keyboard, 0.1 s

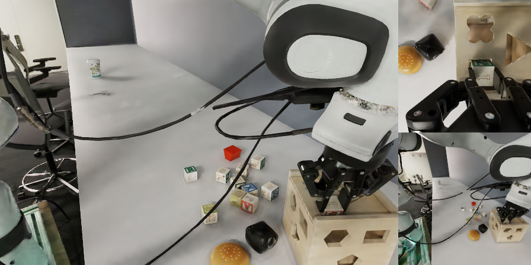R 207 312 349, 1 98 20, 100 -1 -1, 30. Camera 458, -2 45 90, 100 4 0

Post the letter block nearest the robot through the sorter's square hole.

> x29
